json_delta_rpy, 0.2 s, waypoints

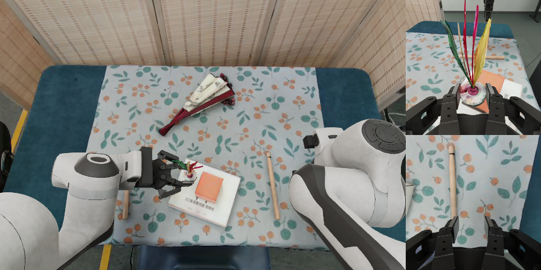R 368 -287 170, -1 0 -100, 7 -100 0, 38. L 379 59 167, 11 -86 -51, -99 -12 -1, 36. Camera 205 1 864, 40 2 -92, 2 -100 -1

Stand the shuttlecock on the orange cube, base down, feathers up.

{"right": {"position": {"x": 0.1, "y": 0.2, "z": -0.2}}, "left": {"position": {"x": -11.7, "y": -0.4, "z": 7.1}, "rotation": {"roll": -0.4, "pitch": 0.1, "yaw": -1.0}, "grip": 0.00}}
